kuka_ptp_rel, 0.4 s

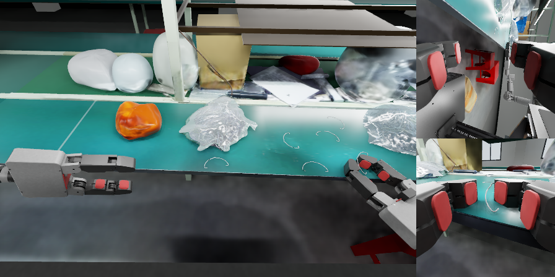R joints 83 -70 121 76 115 -56 80, 587 -535 20, 93 36 -4, 36 -93 -1, 18. L joints -94 -50 83 -93 -110 86 -12, 495 263 49, 19 -92 -33, 1 -33 94, 106. Torso joints 407. Base. Head 0 46. Camera 137 1 607, 69 0 -72, 1 -100 0

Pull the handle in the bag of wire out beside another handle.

R: PTP_REL {A1 -0.73, A2 0.26, A3 -0.42, A4 0.96, A5 -0.09, A6 0.74, A7 0.86}
R: GRIP(1.8)
